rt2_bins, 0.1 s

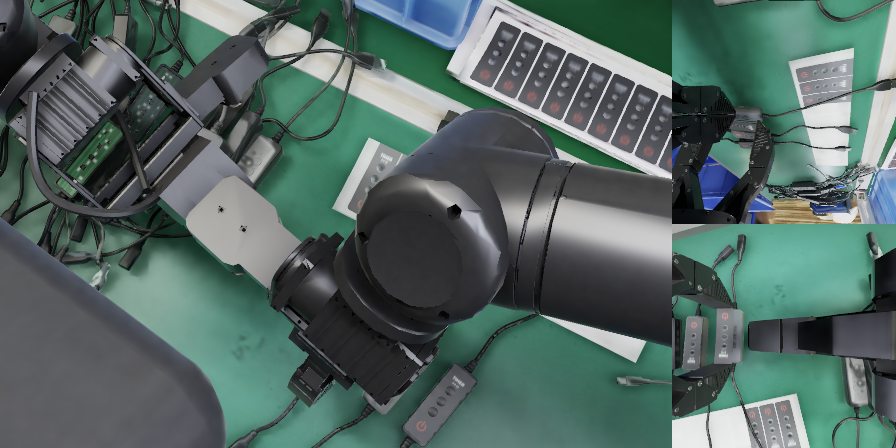R 208 -71 35, 0 0 -100, 99 -11 0, 71. L 214 -18 56, -8 -73 -68, -7 -68 73, 0. Camera 138 -98 750, 20 13 -97, 57 -82 1

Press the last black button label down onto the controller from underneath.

0 128 128 124 128 128 128 106 128 128 128 128 128 128 255
